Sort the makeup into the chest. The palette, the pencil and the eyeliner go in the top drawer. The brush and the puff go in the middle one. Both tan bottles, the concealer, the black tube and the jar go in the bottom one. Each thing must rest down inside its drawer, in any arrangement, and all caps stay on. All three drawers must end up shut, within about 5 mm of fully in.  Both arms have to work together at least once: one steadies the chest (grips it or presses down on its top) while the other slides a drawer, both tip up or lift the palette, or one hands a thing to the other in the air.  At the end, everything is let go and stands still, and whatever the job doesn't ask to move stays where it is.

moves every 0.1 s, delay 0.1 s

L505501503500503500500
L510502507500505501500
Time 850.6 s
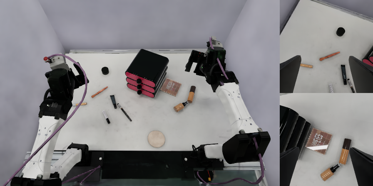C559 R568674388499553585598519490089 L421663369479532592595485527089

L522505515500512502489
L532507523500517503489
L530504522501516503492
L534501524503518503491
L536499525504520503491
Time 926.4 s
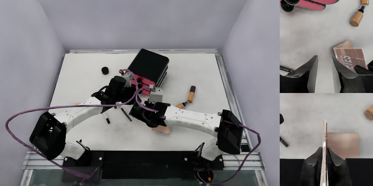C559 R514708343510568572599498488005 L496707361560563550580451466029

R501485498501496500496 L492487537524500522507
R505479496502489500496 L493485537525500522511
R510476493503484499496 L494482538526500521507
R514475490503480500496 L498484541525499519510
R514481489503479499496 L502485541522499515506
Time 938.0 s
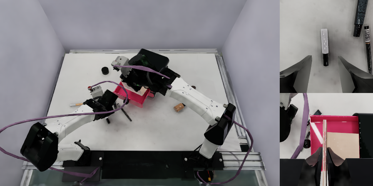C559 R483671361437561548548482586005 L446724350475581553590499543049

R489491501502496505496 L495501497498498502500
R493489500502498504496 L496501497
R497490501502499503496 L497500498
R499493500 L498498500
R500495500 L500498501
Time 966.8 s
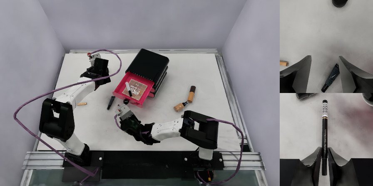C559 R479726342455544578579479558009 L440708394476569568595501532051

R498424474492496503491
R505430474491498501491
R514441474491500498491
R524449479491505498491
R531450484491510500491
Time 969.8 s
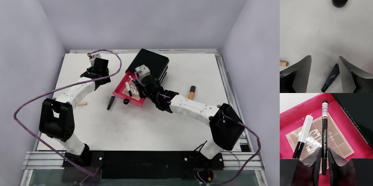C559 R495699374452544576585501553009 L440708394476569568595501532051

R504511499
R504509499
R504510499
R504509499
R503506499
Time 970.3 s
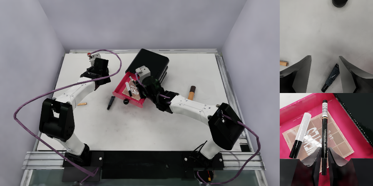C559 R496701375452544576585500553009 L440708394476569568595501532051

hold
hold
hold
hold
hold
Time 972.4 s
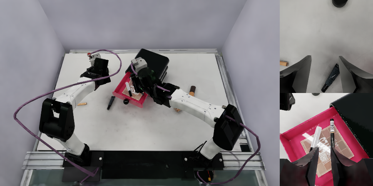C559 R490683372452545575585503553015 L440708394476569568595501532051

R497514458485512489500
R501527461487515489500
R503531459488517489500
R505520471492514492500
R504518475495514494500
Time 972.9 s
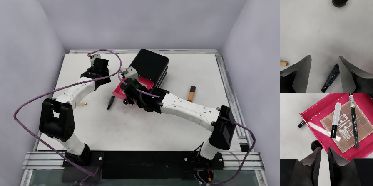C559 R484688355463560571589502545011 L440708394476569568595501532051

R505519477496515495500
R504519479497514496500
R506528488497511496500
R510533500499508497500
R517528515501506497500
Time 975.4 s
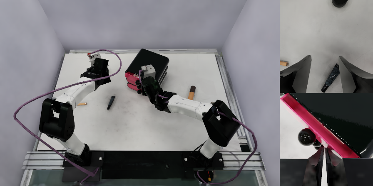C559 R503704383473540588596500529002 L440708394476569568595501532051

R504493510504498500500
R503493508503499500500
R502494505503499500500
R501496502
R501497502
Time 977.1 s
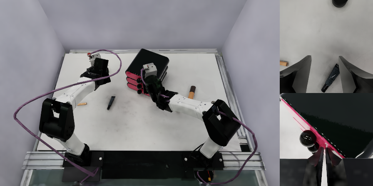C559 R505702385472537589595500530003 L440708394476569568595501532051

R481519472501509505510
R484519477501510506507
R487527486501515509515
R490537493501520510514
R492538495501519509510
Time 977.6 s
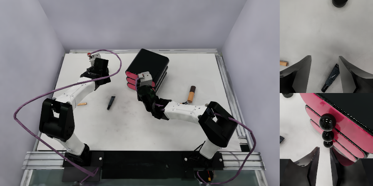C559 R498707377475533591597503525022 L440708394476569568595501532051

R493538496500522510508
R495530498501524513508
R497524504502528516510
R496519508502529517505
R496514510503529517507
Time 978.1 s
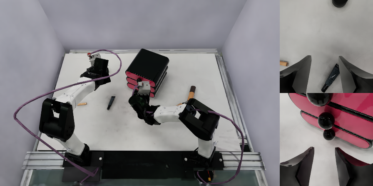C559 R496721376494532594599514502037 L440708394476569568595501532051

R498515509502530516505
R501520506501530514507
R503525503500529512505
R509528506499526509506
R513527509499523506500
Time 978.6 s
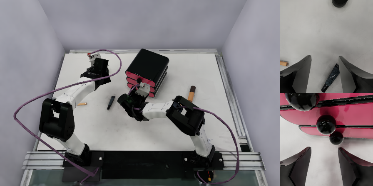C559 R492725382516532593589536472047 L440708394476569568595501532051

R515522507499518502500
R516517508500512498500
R518513510500508496500
R517510511501506495500
R514510511501505495500
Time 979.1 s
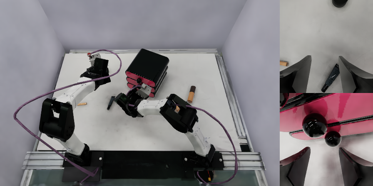C559 R493730385527535590581543459049 L440708394476569568595501532051

R510512508500503494500
R509512508500502494500
R510512509500503494500
R510512511500503495500
R510512510500503495500
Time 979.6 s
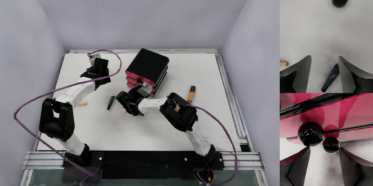C559 R495731388528534590581543459049 L440708394476569568595501532051

R509511508500503496500
R506510503499502495500
R503510498498501495500
R504511498498501494500
R504511498498501494500
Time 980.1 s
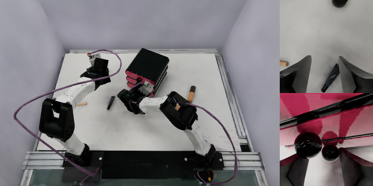C559 R496731391529533590579544458049 L440708394476569568595501532051

R503509498498501494500
R503504498499501495500
R502499499500501497500
R502496499
R501497500
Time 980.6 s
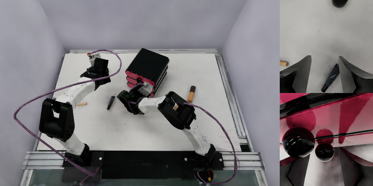C559 R497734390531534589581539457049 L440708394476569568595501532051

R500497500
R500497500
R500498500
hold
hold
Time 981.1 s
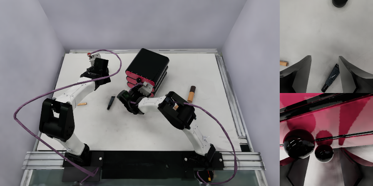C559 R498734390532533589581539456049 L440708394476569568595501532051

R500499500500499501460
R500499500500499501460
R500499500500500501461
R499499499500499501472
R499499500500499501472
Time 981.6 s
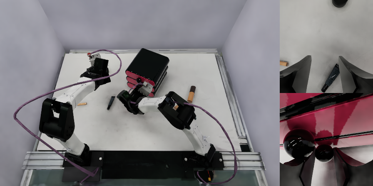C559 R498734390532533589581539456029 L440708394476569568595501532051

R500499500500500501472
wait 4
R495499492
R492500485500501501490
R486500473498501501490
R480500462497500502490
R479500459495500503490
R478500458494499504490
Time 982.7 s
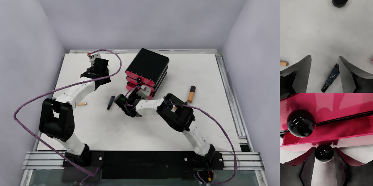C559 R494734384532534589581539456029 L440708394476569568595501532051

R477500457493499504490
R478500459493499504490
R483500468494499503490
R485501473494500503490
R486503477495500502490
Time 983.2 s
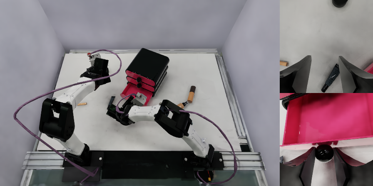C559 R487733370528540587581539456029 L440708394476569568595501532051

R486503479495500502490
R488505480495500502490
R489505482496500501490
R490504485496500501490
R491504487497500501490
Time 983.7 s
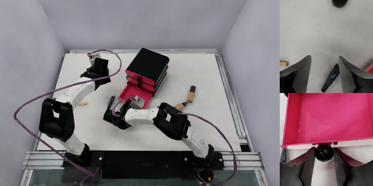C559 R483733363526543586580540456029 L440708394476569568595501532051

R491504488497500501490
R491504488497500501490
R491504488497500501490
R493504491
R494504493
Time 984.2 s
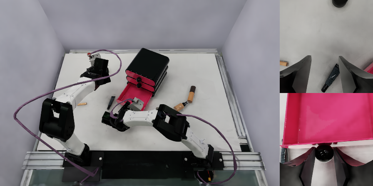C559 R481733360525545586580540456029 L440708394476569568595501532051

R495503495
R495503496
R495503496
R495503496
R497504496
R498503496
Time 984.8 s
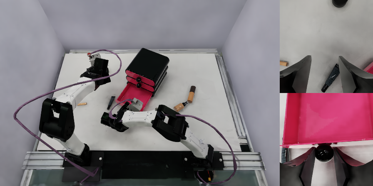C559 R480733360525546585580541455029 L440708394476569568595501532051

R499502497
hold
hold
R502501500
R502501501
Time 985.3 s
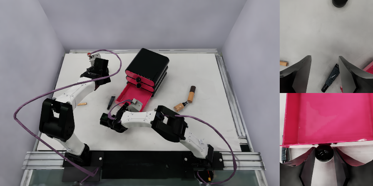C559 R479733359525547585579541455029 L440708394476569568595501532051

R502501501
R502501501
R502501501
R502501501
R502501501
R502501500
R501501500500500499526
R501501500500500499526
R501501500500500499524
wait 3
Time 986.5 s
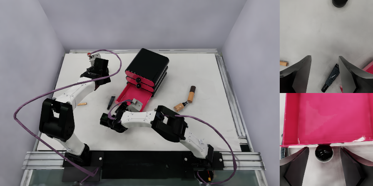C559 R480734358525547585579540454054 L440708394476569568595501532051

hold
R500495499
R499489497
R498476494
R497463490
R509457490501499502500
R521454491
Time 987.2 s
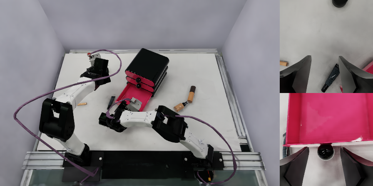C559 R480730357526547584581537454054 L440708394476569568595501532051

R528456495501499503500
R534460499500499502500
R538471502499498501500
R543480505498498500500
R544487508497498500500
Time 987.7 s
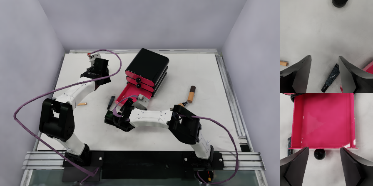C559 R491718355525547585582536456054 L440708394476569568595501532051

R540490510496497500500
R538495511496496500500
R539499512496496499505
R539501512496496499505
R537501512496495499500
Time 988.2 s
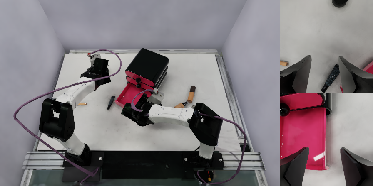C559 R510717358527551582585528455056 L440708394476569568595501532051

R523499509498495501500
R522500509498495501500 L501502497500502500500
R524500510498495501500 L502504494501504500500
R534503511497495499500 L503505492501506500500
R527500510498497501500 L503504492501506500500
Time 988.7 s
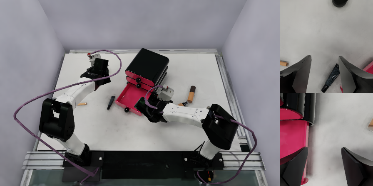C559 R524719361528555579587520456058 L440710393476569568595502532051

R524499511499496501500 L506503489502510499500
R524500511498495501500 L510505485504513498500
R533504511497494499500 L512510478504517498500
R526500510499496500500 L511506484504514498500
R523499511500494501500 L512504487505516498500
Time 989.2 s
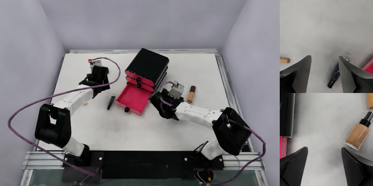C559 R540720364530558576588513455058 L440714387482569570597502523051

R523500512499494500500 L514505486505518498500
R532503513498494499500 L515511479505521499500
R525500512500495500500 L514507484504517499500
R523500512500494501500 L515506486505518499494
R523500513500493500500 L517506486506519498494
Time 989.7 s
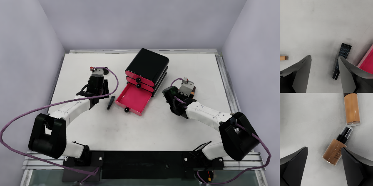C559 R553722367532561572590505456058 L442718379494568573600501507051

R529500514500493500500 L518511480505521499495
R524499513501494500500 L516508483504518499500
R517498512502493501505 L516504488505517498500
R511496512503493501505 L515503490505515498500
R511497512504494502500 L514505489504514498500
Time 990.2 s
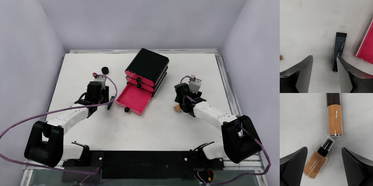C559 R565724369532564569591499459061 L444722373507566575600501490046

R511496511504496502500 L512504490503512499500
R508495511505496502500 L512502492503511499500
R504494510505496502500 L511502493503510499500
R504495510505496503500 L511503493503510498500
R504495509505497503500 L510503493503509498500
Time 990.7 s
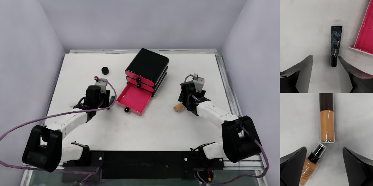C559 R571725371532566569592496461063 L446724370513565575598501482046

R504495509505497503500 L510503493502509498500
R503495509505497502500 L509502493502508499500
R500495508506497503500 L508501495502507499500
R498495508506498503500 L507501496502506499500
R497495507506498503500 L507501497502505499500
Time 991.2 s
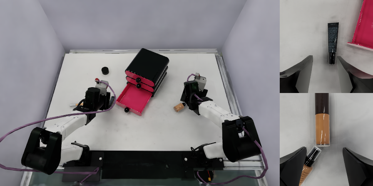C559 R573725371531566568593495463063 L447725368517564575597501477046

R496494507506499503500 L507500498502505499500
R496494507506499504500 L507500498502504498500
R496494507506499504500 L507500498502504498500
R497494507506499503500 L506500498501504499500
R498494506506500503500 L505499499501503499500
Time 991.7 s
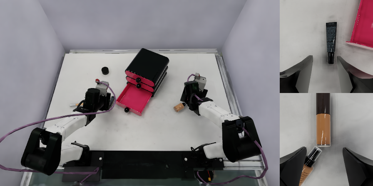C559 R573726372530566569593496464063 L448725367519563575597500475046

R498495505504500502500 L503499500
R499497504
R499499502
hold
hold
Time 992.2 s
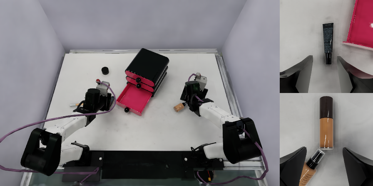C559 R573724373528563572593500464063 L449725367522562575596500473046

hold
R502505503 L499502501497500499500
R503510505 L499503502495500497500
R505521512 L500505504489501493494
R507532516 L501507507483501489494
R507535516 L501506511479501485493
R506533515 L504504511477502483500
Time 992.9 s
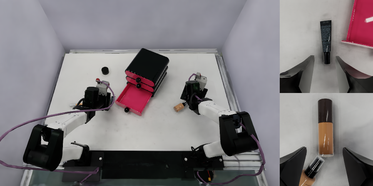C559 R575730377529564571593500462063 L449727368526567569595493471040

R502523513 L508507508479502483500
R500517512503498500500 L510512505481502485500
R499513507 L511517503486501489500
R500511503 L510520505490500492500
R500508501 L507518508494499495500
